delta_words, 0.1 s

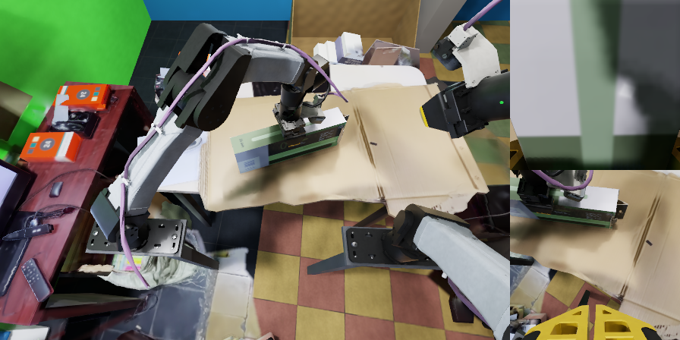R 280 331 260, -23 86 46, 90 1 43, 0. L 80 610 411, 1 100 -4, 28 -4 -96, 60. Camera 742, -3 90 43, 100 3 0

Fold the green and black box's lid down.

R right 0 L left 8 down 12 away 10 tipaway 2 cw 2 tipleft 1 close 13
